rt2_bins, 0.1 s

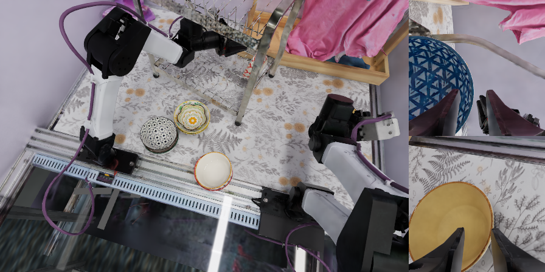R 267 -419 113, 50 -80 -32, -85 -38 -37, 24. L 468 -38 157, 53 -84 -9, -5 -14 99, 23. Camera -135 -64 705, 39 11 -91, 26 -96 0

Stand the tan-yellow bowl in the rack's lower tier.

0 129 124 126 128 128 127 189 128 128 128 128 128 128 188
